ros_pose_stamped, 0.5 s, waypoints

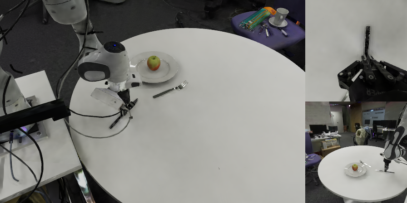R 394 -128 18, 1 0 -100, -48 88 -1, 9. Camera 171 -817 852, 32 60 -73, 88 -47 0
pose: {position: {x: 0.3944, y: -0.1275, z: 0.0183}, orientation: {x: -0.247, y: 0.969, z: -0.003, w: 0.004}}
gripper: {position: 0.0093}

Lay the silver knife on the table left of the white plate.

pose: {position: {x: 0.3902, y: -0.1269, z: 0.0623}, orientation: {x: -0.247, y: 0.969, z: -0.002, w: 0.001}}
gripper: {position: 0.0000}
